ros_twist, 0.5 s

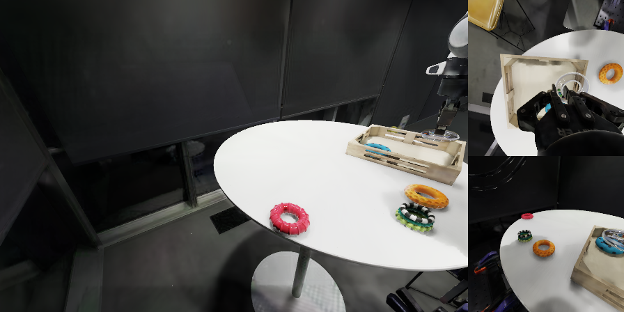R 448 -300 124, -7 0 -100, -25 97 2, 23. Camera 282 555 372, 77 -42 -47, -50 -87 -4

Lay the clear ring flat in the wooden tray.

twist: {linear: {x: -0.001, y: -0.004, z: -0.146}, angular: {x: -0.02, y: -0.09, z: 0.01}}
gripper: {position: 0.000}
